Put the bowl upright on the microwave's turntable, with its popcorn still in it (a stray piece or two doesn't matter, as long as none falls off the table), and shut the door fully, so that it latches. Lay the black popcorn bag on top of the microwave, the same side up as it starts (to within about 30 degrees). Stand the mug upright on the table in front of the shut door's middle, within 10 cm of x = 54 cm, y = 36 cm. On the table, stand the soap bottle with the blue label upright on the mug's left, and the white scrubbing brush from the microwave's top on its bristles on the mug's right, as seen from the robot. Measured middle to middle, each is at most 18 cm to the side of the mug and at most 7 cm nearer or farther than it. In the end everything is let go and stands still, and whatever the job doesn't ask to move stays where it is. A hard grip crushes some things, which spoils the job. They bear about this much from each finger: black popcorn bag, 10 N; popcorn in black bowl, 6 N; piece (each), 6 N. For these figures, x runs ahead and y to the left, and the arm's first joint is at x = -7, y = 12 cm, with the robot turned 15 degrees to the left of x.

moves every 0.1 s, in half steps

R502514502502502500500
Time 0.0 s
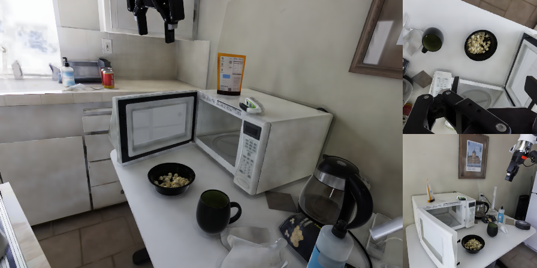C522 R476502382505597525424487563088e374449297

R503530504502504502500
R510566513508510503460
R518596520511516505460
R523628527517522508460
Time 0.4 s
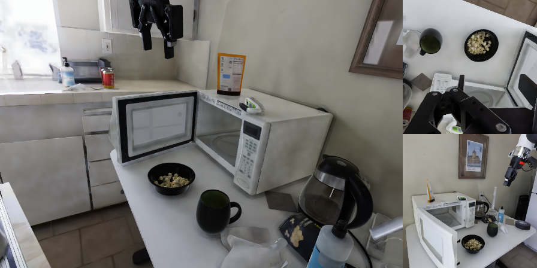C522 R477511384504596527426485566071e375448297

R525646529521528511467
R527654530524532515477
R527656530526534515487
R529652530526536517500
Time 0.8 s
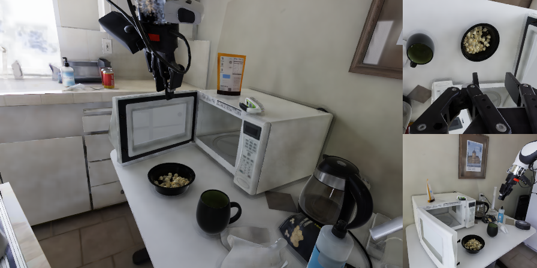C522 R481534388502593537439472574042e381446301

R530650532526534517500
R530650532526532519500
R532652530526532519500
R533654526524532521500
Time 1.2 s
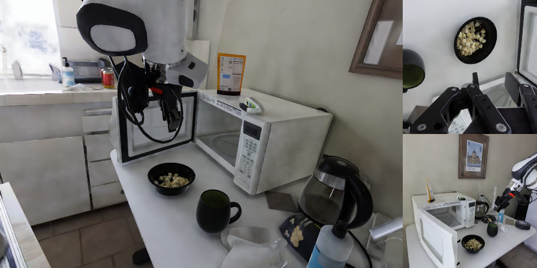C522 R483557393499586551457453577042e395443308

R533658522520530521500
R528658518516528520500
R533614510509520509500
R535614512507518509500
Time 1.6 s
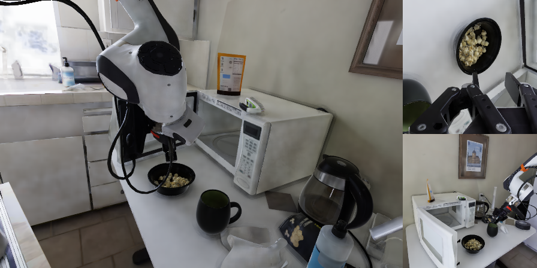C522 R483578395498580560475441577042e410443326

R526620519512518514500
R518640520516520516500
R512650514512516516500
R509652511508514513500
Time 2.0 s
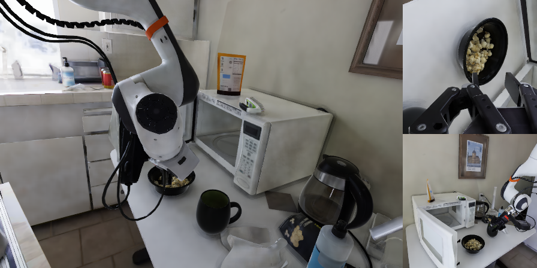C522 R482595397497573568490432573042e419450349

R506634515507510511500
R505614521505508509500
R509582525503504504500
R513556528
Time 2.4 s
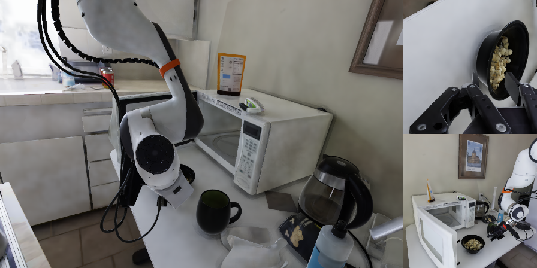C522 R481612399495572569497431572042e427461365

R513528522
R514510518
R513500512506502497500
R513496510506502497500
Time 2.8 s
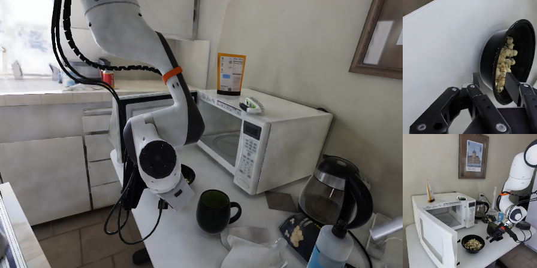C522 R481615400495572569497431572042e429464369

R511496507506502497500
R509496507
R507498507
R503500504
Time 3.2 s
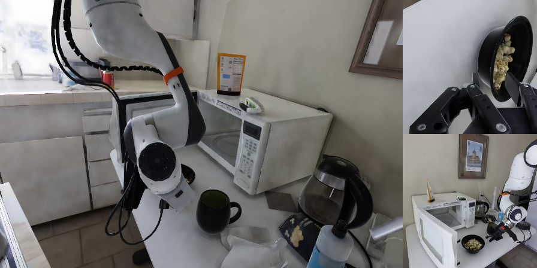C522 R482614401497571570497430571042e429464368

hold
hold
hold
hold
R502508512
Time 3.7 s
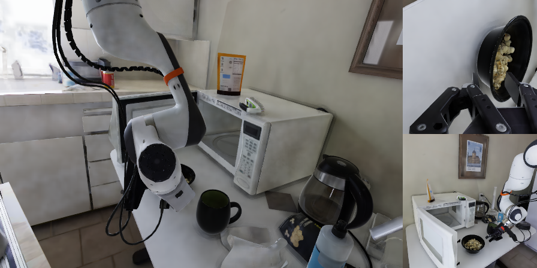C522 R483614401497571571496429571042e430464369

R503514525
R503526537
R502536545
R503542541
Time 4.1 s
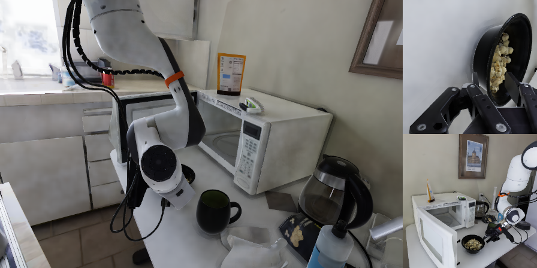C522 R483617407497570572497428570042e430467371

R502542534
R503534523
R502526516
R503514508496500500460
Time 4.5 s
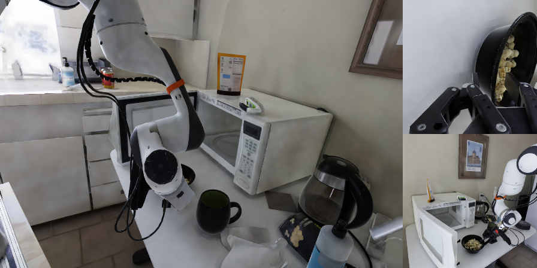C522 R483622411496570571497429570041e431471375

R503506504498500500460
R502502500498500500462
R502500498498500500472
R500498498498500500481
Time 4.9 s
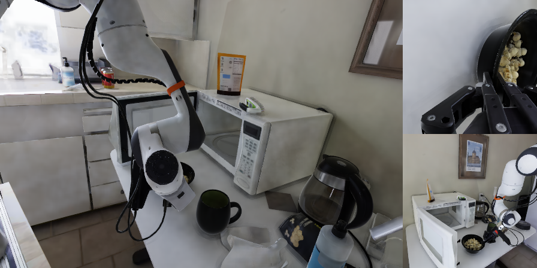C522 R483623411496570571496429570011e431472376

R500498498498500500490
R500498498498500500490
R500498498498500500490
hold
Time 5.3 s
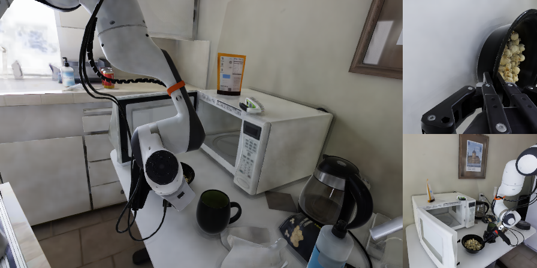C522 R483623411496570571496429570011e431472376

hold
hold
hold
hold
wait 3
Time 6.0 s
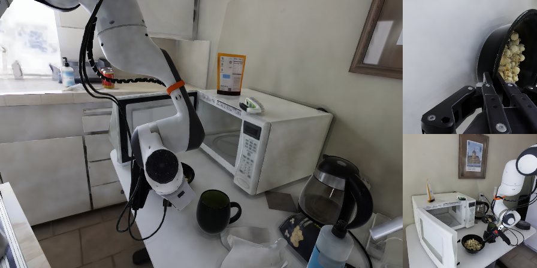C522 R483623412496571571496429571011e431471376

R500490498
R500482498
R498462500
R496442501
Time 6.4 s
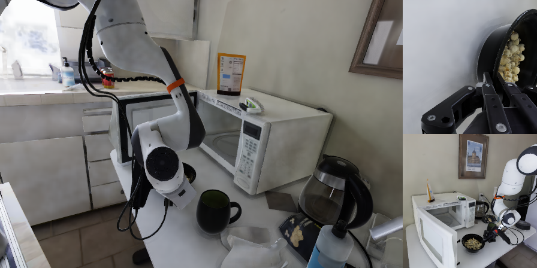C522 R484621411498572570496430572011e430470375

R490436503
R486434502
R482450500
R480466498503498504490
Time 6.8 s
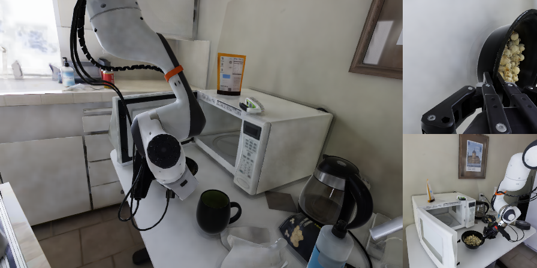C522 R485614412499572570496430571011e428466372

R480480496503498506490
R482488496
R484490498
R486490498
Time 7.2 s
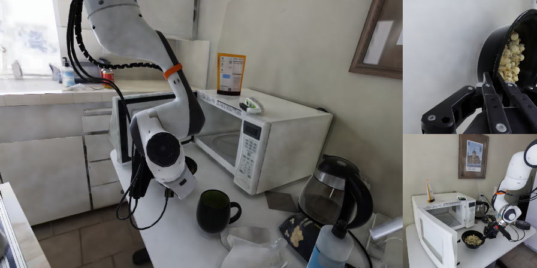C522 R484614411497572570496430572011e427464371

R488490500
R492490501
R496492501
R498494502
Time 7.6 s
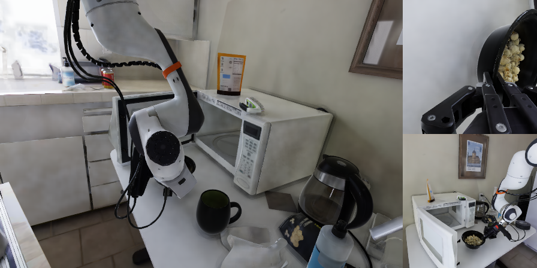C522 R483613411496571570497430571011e427463370

hold
hold
hold
hold
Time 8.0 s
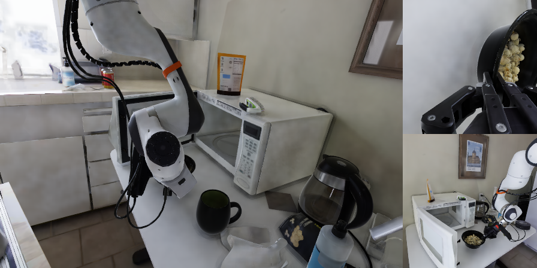C522 R483612411496571571497429571011e427463369

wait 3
R507494511498502498490
R513486522498504498490
R532480552498512500490
R550474583496520500490
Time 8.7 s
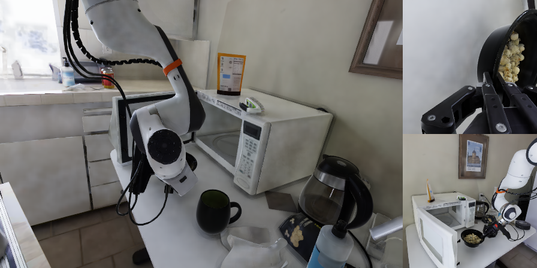C522 R485610414497570571499428570011e426463369

R568476613494532499490
R580480635492540497490
R583488643492546499490
R583496643490550499490
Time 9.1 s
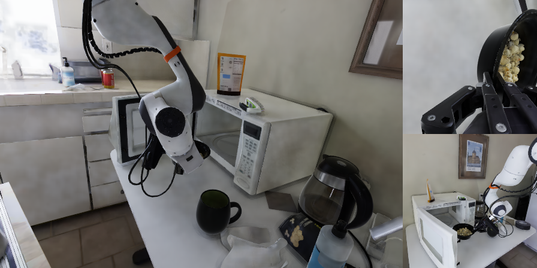C522 R496603432510571570511429570011e423464372

R587506642490552501490
R589516640490552501490
R591522640492550503490
R591526640492548501490
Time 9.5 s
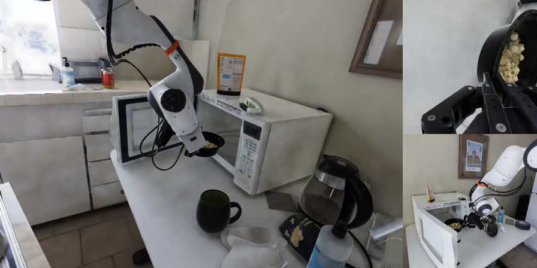C522 R508599452524573564528432567011e421470380

R592534634494540501490
R591538628494534501490
R592546618494522499490
R595548609496516500490
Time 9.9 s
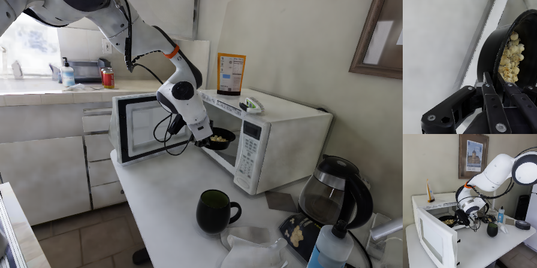C522 R520599470531574559538433564011e424483389

R593550598496510498490
R587548592498508498490
R576546584500508498490
R566544583500506498490
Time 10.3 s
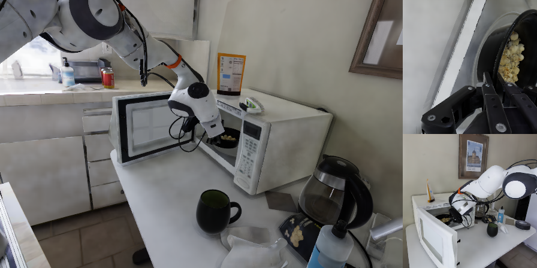C522 R531601479533575557539434564011e429495393

R555544575
R546544570
R533548561
R526550554
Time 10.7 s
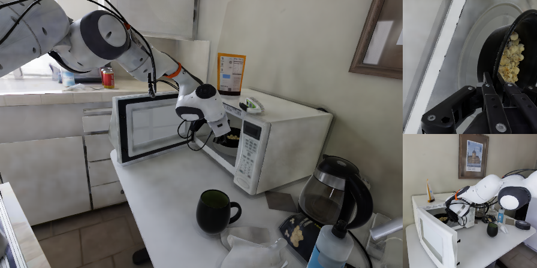C522 R540603487535575556540434564011e432507395

R515550542
R506548533
R499542526
R495534524
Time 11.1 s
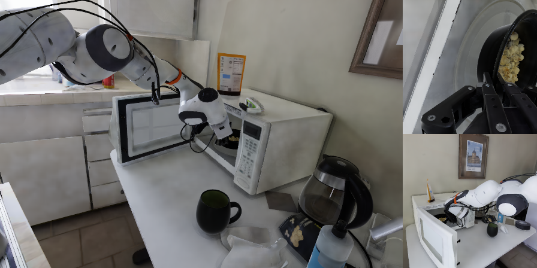C522 R542606490535575556540434563011e434514395

R492528519
R490526517
R490526515502500502532
R490526515502500502532
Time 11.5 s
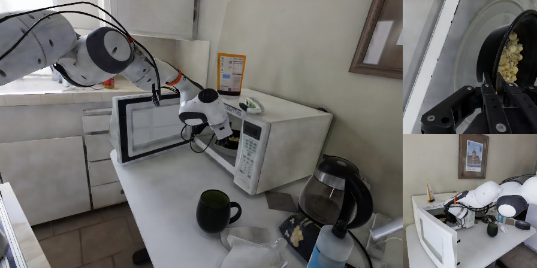C522 R542607491535575557540433563017e434515395

R490524513500500502530
R493520509500500502521
R495512505500500500511
R498504502
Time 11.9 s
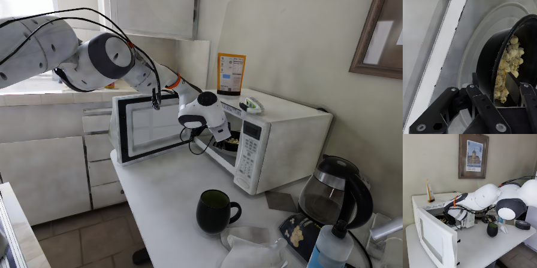C522 R541610492534575557540434563043e434518395

hold
R500494498
R500494496
R499496496
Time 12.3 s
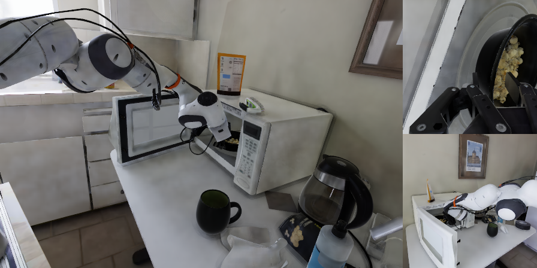C522 R541610493535575557540434563043e434519395

R498498498
R498498498
R498498498
R498498498
R498498498
R498498498
R498498498
R498498498
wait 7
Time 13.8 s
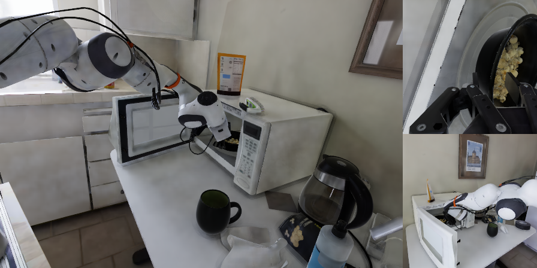C522 R541610492534575557540434563043e434518395

hold
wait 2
R495488491
R488476482
R473458460
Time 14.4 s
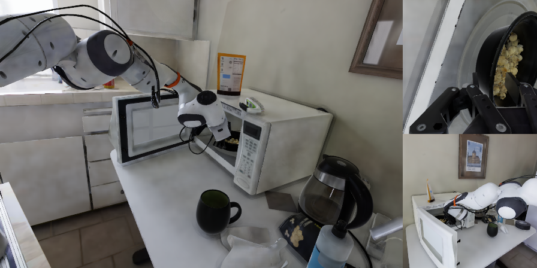C522 R541608491536575556541434563043e433515395

R457444440
R437438420
R425438406500494502500
R407436420497494506500
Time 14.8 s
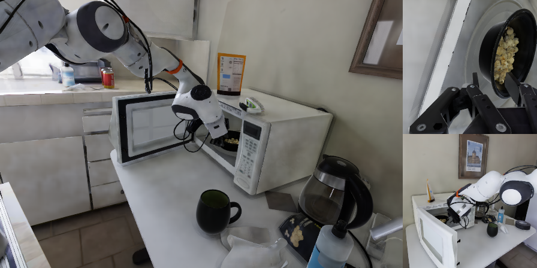C522 R536601481537574556541433561043e430499393

R397432437495496509500
R376418460490500513500
R360408476488502515500
R351400485484506518460
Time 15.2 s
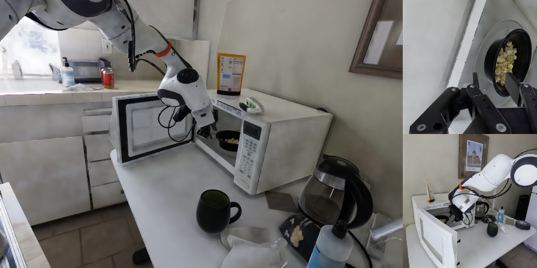C522 R519590476533578553546438563041e421481389

R350396487483510520460
R355396486481514522462
R358400488481516526472
R362402491478518528481
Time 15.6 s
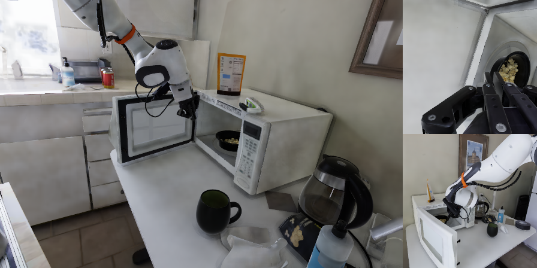C522 R497575478528585544555448565005e403467383

R368404494479518526491
R369404500479520524500
R372404506477520523500
R371406512477520521500
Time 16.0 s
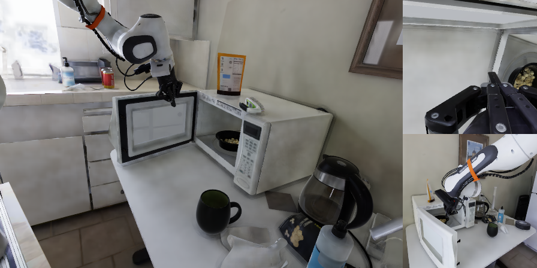C522 R474562478519593532568464564000e390459376

R373406516475520519500
R372412522476520515500
R372414526476520513500
R368430526477520509500
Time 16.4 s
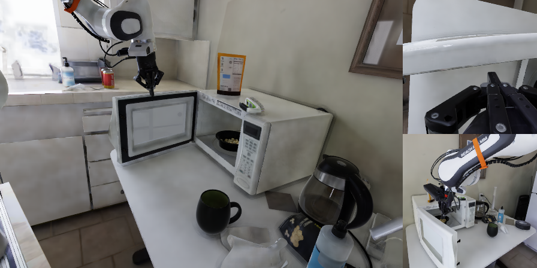C522 R450553480509598520577481560000e383456370

R364444523477520507500
R363472513477518505500
R366492507479518503500
R387518498482514502500
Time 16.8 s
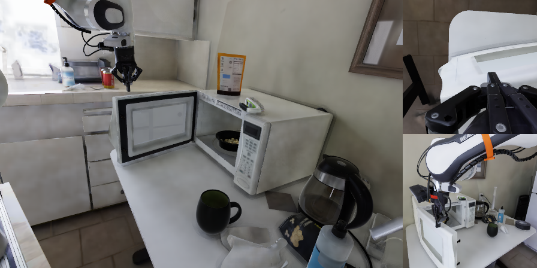C522 R425552480501600509584494555000e378456368

R406536494482512498500
R447550491486510496500
R477558491491508495500
R502548498495504493500
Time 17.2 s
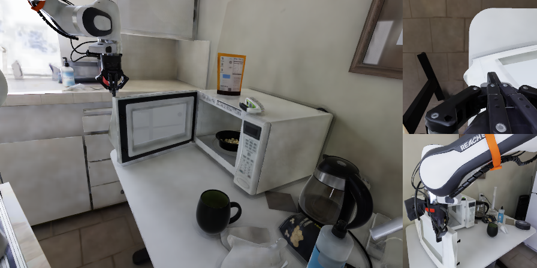C522 R414561476500600501586500551000e374457369

R515534510501504494500
R515514522505502495500
R515500528504502497500
R512492532506500497500
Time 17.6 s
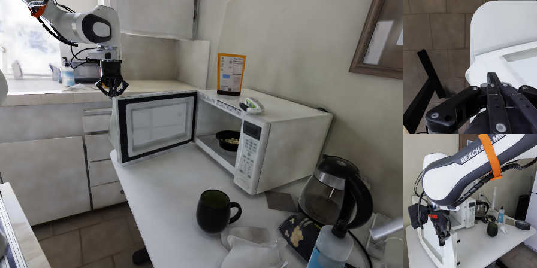C522 R414566474501600499586500551000e373458370

R512488532506500497500
R510488532506500497500
R510488532504500497500
R508490529
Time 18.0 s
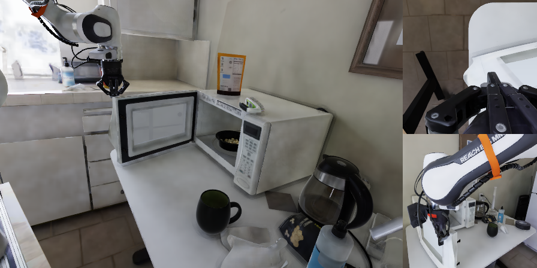C522 R415565475501600501586499550000e373458370

R507492523
R504496515
R501500506
hold
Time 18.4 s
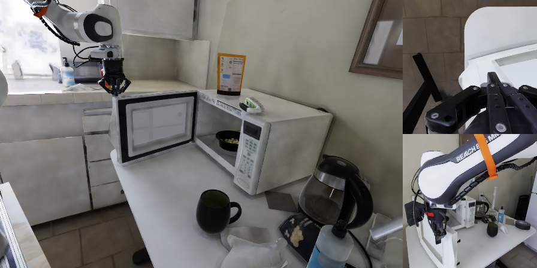C522 R416564478502600502586497550000e373459371

hold
hold
R499498496
R499498496
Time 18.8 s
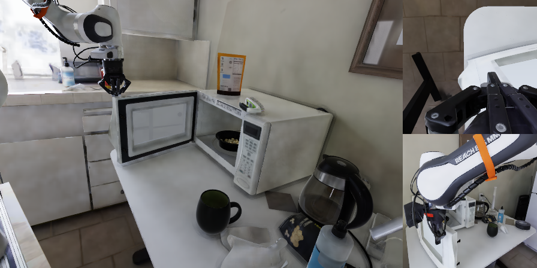C522 R416565478503600502586497551000e373459372

R499498496
R499498496
hold
hold
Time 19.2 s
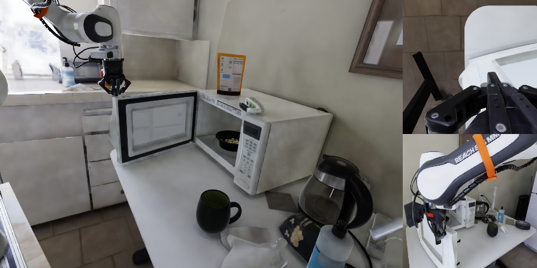C522 R416565478502600501586497550000e373459372

hold
R507496489
R517496476502500498500
R536496454
R551498434505500495500
R574500408507496491500
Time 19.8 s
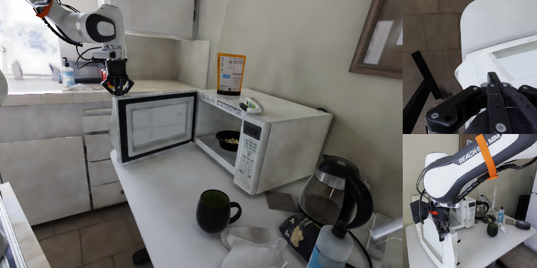C522 R420565475503600501588497548000e373458370

R586502392509494489500
R602506376510492487500
R611512369512492485500
R619516374514490486500
